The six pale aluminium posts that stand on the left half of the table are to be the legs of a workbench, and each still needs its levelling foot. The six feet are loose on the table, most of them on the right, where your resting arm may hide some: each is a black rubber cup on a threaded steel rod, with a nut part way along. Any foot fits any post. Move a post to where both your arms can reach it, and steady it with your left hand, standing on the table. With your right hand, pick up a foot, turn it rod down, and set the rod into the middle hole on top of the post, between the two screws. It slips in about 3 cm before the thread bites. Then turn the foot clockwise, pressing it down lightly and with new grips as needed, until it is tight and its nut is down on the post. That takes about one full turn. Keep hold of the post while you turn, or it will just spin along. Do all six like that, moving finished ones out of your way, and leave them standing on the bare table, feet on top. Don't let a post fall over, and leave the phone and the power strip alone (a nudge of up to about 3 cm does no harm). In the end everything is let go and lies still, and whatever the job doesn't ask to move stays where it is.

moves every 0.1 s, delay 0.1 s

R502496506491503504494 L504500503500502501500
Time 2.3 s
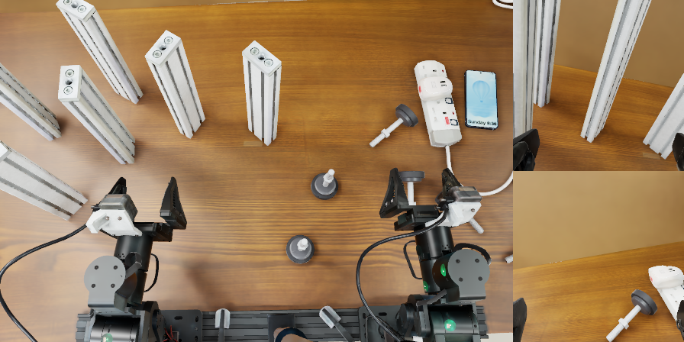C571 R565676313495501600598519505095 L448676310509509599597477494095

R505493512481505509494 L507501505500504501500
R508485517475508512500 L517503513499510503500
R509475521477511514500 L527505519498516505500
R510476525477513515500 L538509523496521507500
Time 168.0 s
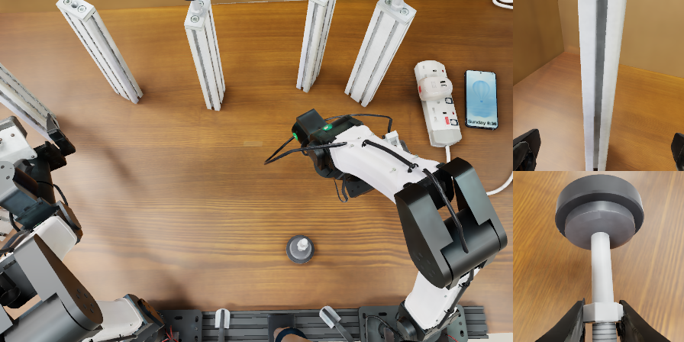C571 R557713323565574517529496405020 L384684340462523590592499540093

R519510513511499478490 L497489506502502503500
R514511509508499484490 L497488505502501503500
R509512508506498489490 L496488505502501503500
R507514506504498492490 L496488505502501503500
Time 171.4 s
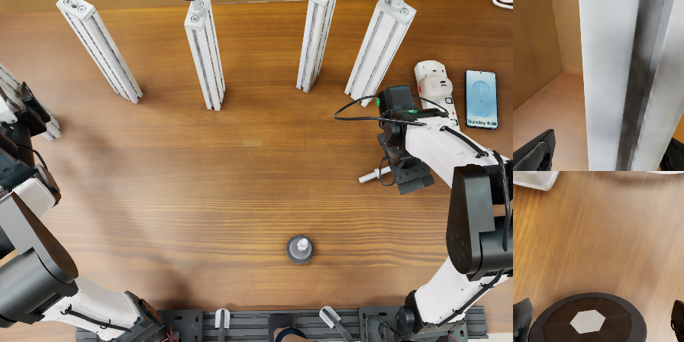C571 R576722328531595505526497404088 L374681357462519591592501538072

R489501504500494509500 L502503502
R492500504501496506500 L501502501
R495499504502497504500
R496499504502498503500
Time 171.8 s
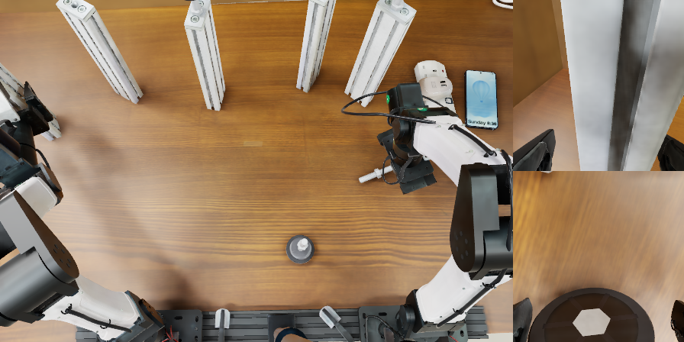C571 R574723328525597506531498405088 L375681357462520590592500539072

R497498502
R498498501
R499498501
R500498501
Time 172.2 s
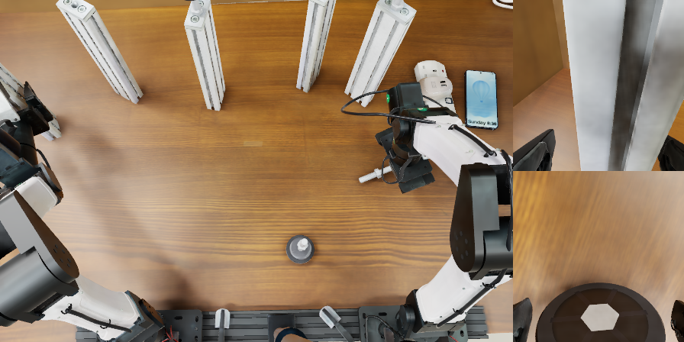C571 R573723329523597506532498405088 L375682357462520590592500539072

R501498500
R501498500
R501498500
R501498500
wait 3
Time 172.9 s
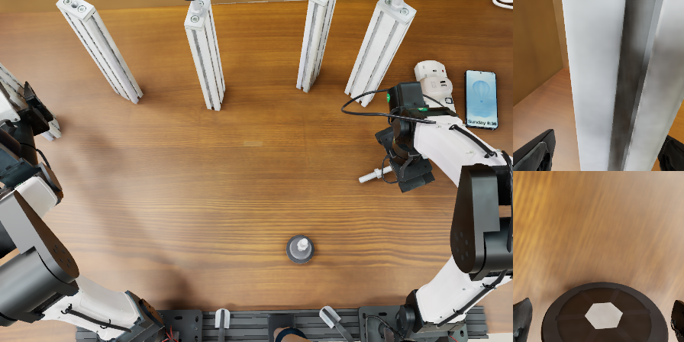C571 R573722329523597507532499405088 L375682357462520590592500539072

hold
hold
R501501499499500500460 L500500500500501501460
R501500499499500500460 L500500500500500501460
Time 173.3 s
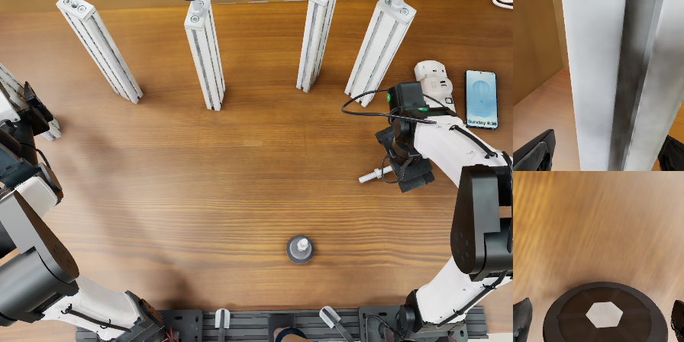C571 R573722329523597507532500405066 L375682357462520590592500539050

R500500499499500500478 L500500500500500501464
R500500499500500500488 L499500500500500501481
R500500500500500500488 L499499499500500501485
R500501499499500500488 L499499499500500501484
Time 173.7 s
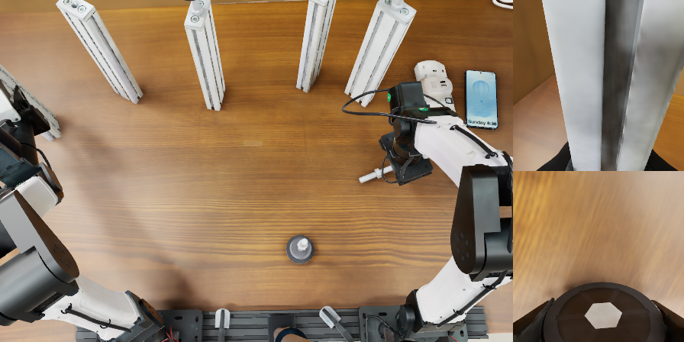C571 R573722329523597507532499405057 L375682357462520590592500539030

L499500499500500500484
R500489500 L499489500
R500477500 L500479500
R496452506506496500490 L500463499
R492431516513492500490 L501448497
R484425520520484500490 L508441497505501503490
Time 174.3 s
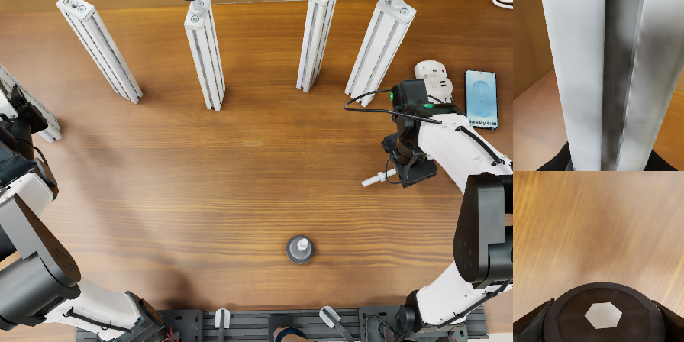C571 R573715326523597505533497406057 L375681357463527589592499539030

R477430521523477499490 L514434499508502506490
R472442516523472498490 L533435499511506507490
R472450514522471497490 L551436499513510508490
R472457509521470497490 L567442496513514508490
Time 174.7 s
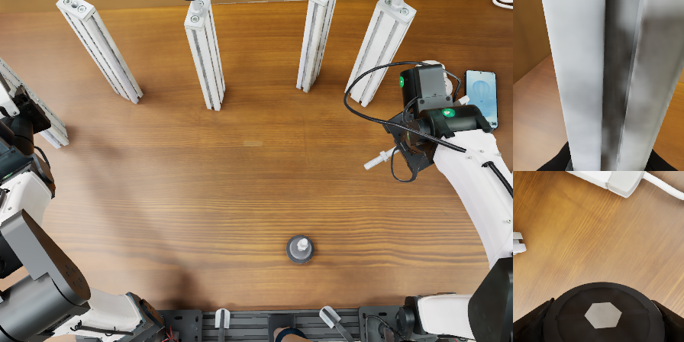C571 R566689334518590540555525420057 L383676357468531589594499535030

R472463504518469496490 L576456491511516505490
R471464504518469496490 L578466490509517504490
R469463506519468496490 L578469489509518503490
R468463506520468496490 L577469489509519503490
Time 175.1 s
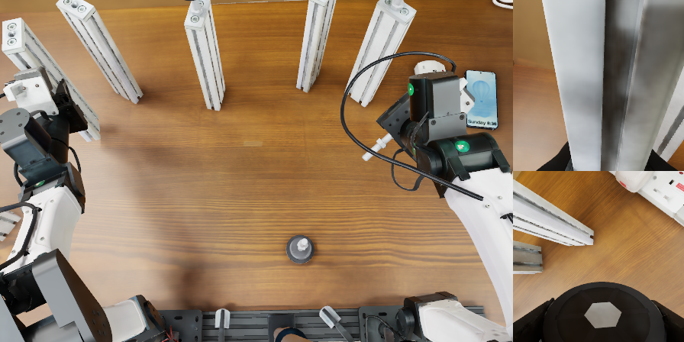C571 R559674337506576565575539447057 L408673355484529594599499517030

R466463505520467496490 L577468489509520502490
R465464504520467496490 L578469488509521502490
R463463504520466496490 L578470488510521501490
R463464504520466496490 L578471487510522501490
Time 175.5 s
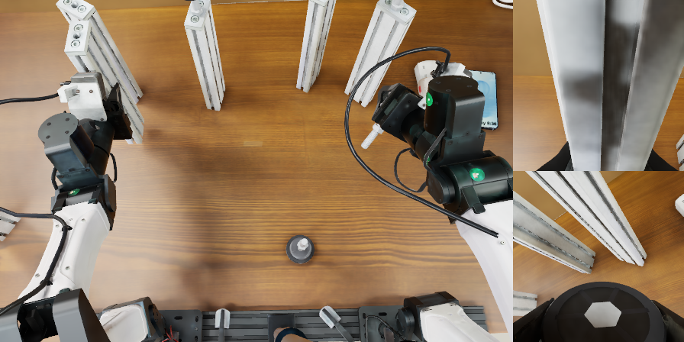C571 R551659340487556582587545483057 L434672353505528596600499495030

R463463504520466496490 L577473487509522500490
R464462503521466496490 L576473486509522500490
R464459503522466496490 L576474485509522499490
R463454503524466497490 L575474485509522499490
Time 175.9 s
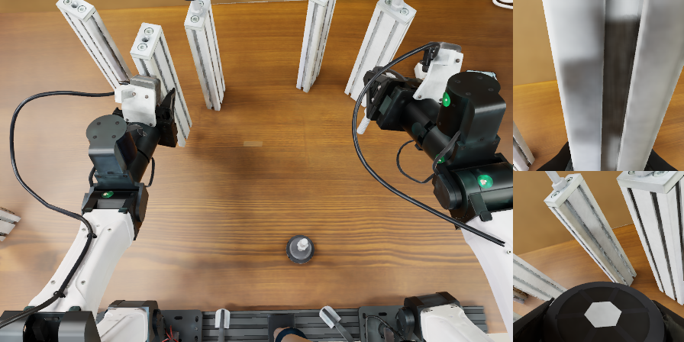C571 R543647343463538585589541520057 L460671350529528592596499471030

R462450504524465497490 L574475485508521498490
R462447505525465498490 L570478488508519498490
R462447503525465498490 L565480492508518497490
R460452500524464498490 L547484497509512497490
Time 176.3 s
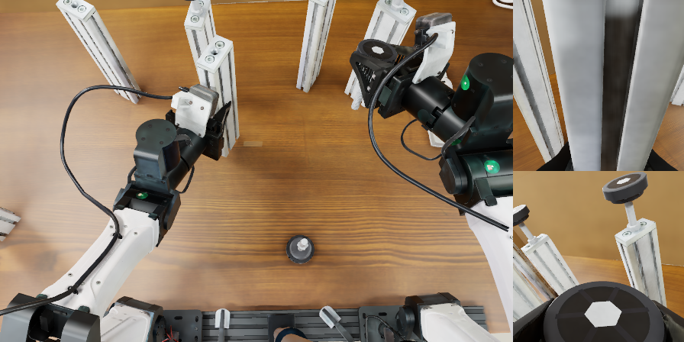C571 R535634346442521579580531551057 L482674345547529583587499451030

R458455498523463499490 L532484501510508496490
R457463496520462499490 L516487503510504496490
R456469494517462500490 L507496502508502496490
R458477492514464500490 L502502499506501497490
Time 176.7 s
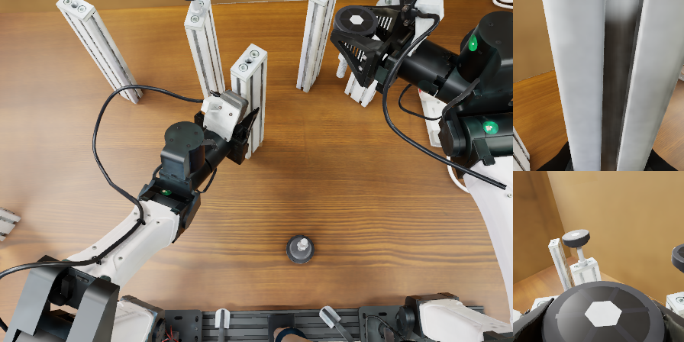C571 R524621349419506559559516579057 L492677345555525580583499444030

R459483490511466501490 L501508496504501498490
R459489487509467501490 L501505496504501498490
R459492487507468501490 L501499498505501498490
R460496487505468501490 L501501497503501498490
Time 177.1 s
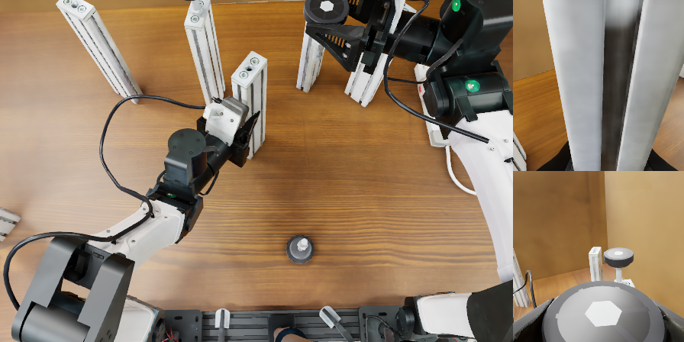C571 R512617350405500532532507595057 L493682346555523580583500444030

R460499488504468501490 L501503496
R472500489503477500490 L500502495
R484500491502485500490 L500502494
R493497492503492500490 L500502494
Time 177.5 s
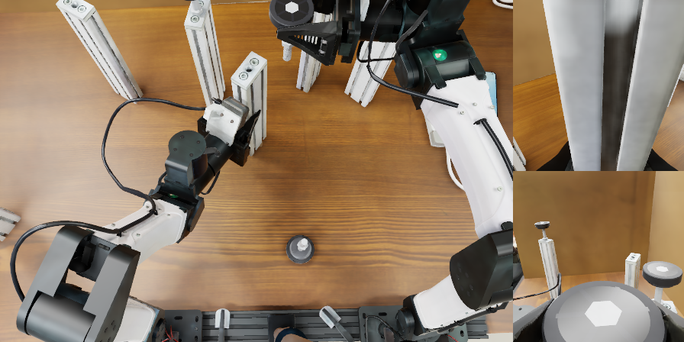C571 R502617348400499507507505600057 L493682346555521581583501444030

R495496495503494501490 L500502494
R495499497502495501490 L500502494
R495499498501496500490 L500502494
R496502499498497500490 L500501495
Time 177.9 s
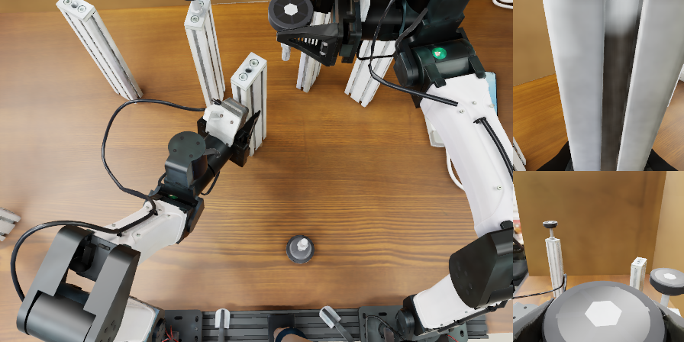C571 R501616346400499503502501600057 L493682346555520581583501444030

R497502500 L500501495
L500501496
L500501496
L501501497
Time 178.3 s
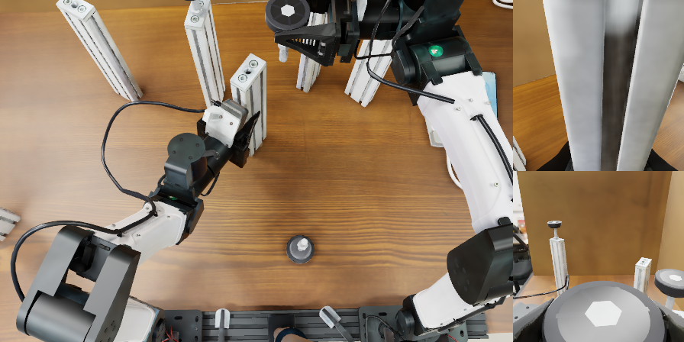C571 R500616346400499501501502600057 L493682345555519581583501443030

L501501497
L501501498
hold
hold
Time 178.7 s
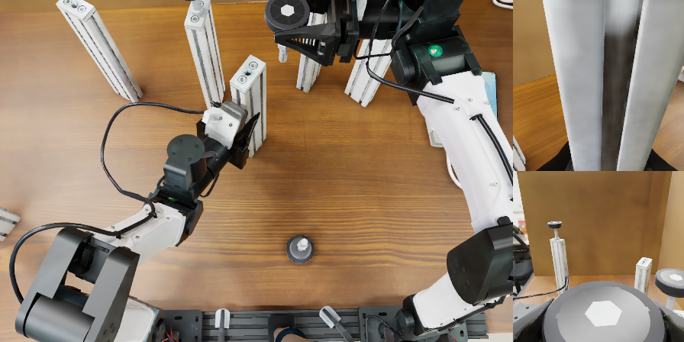C571 R500616346400498501501502600057 L492682345555520581582501443030

hold
R491503499500497500490
R482506498500494500490
R474508498500491500490
R473506497501490500490
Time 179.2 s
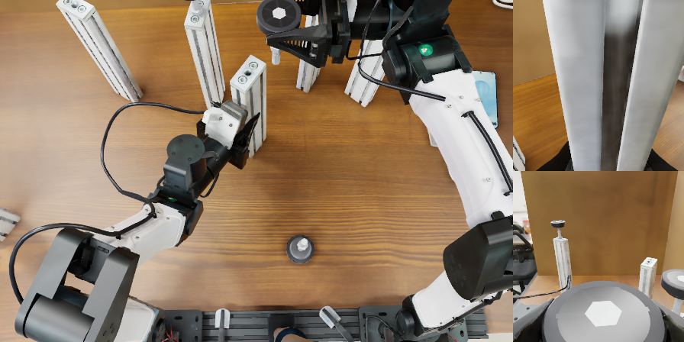C571 R495619346400499495495504600057 L493682345556520581582501443030

R477504497502491500490
R480504496503492500490
R488506496503495500490
R494508497503497501490
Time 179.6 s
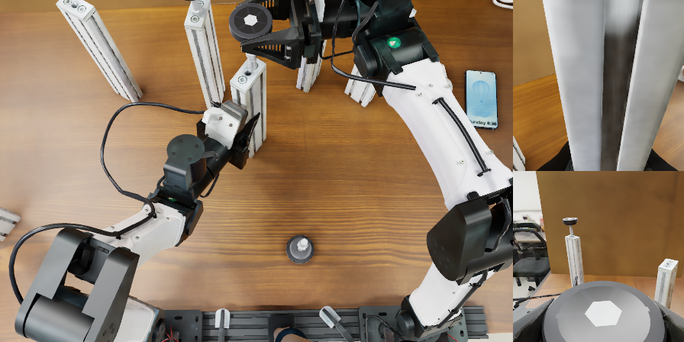C571 R487622346401499487487505599057 L493682345556520581582501443030

R499509498503498501490
R501515499
R501517499496499499490
R501513499497500499490
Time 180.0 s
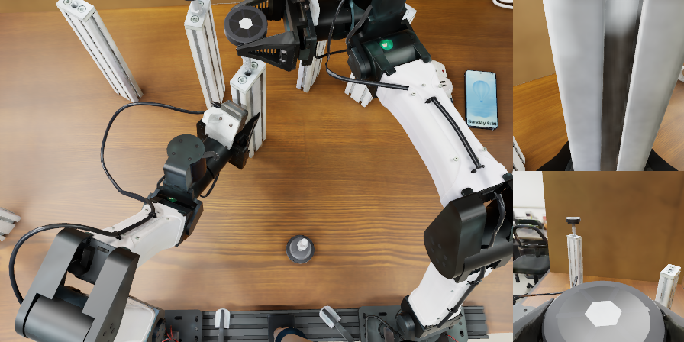C571 R487622345401498485485499599057 L493682345556520581582501443030

R501510500496500498490
R501508500497500499490
R501506500
R501505499
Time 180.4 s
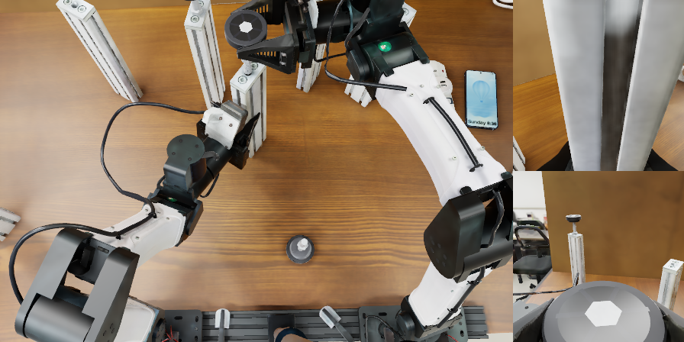C571 R487623345401498485485501599057 L493682345556520581582501443030

R501507499
R501504499
hold
hold
